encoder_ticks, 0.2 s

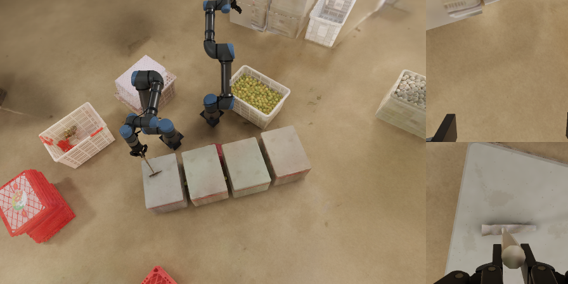R joints -139 -59 -118 -85 94 -212, 188 -488 464, 15 -1 -99, 8 100 0, 17. L joints 41 -126 -34 -87 70 41, -530 865 610, -9 49 -87, 99 15 -1, 87. Camera 1175 -363 2165, -41 19 -89, 54 84 -7
466,1373,705,1082,3122,-361,17,2517,611,1659,1058,2844,2516,87

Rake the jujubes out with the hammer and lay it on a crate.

504,1332,757,1022,3092,-325,0,2517,611,1659,1058,2844,2516,87
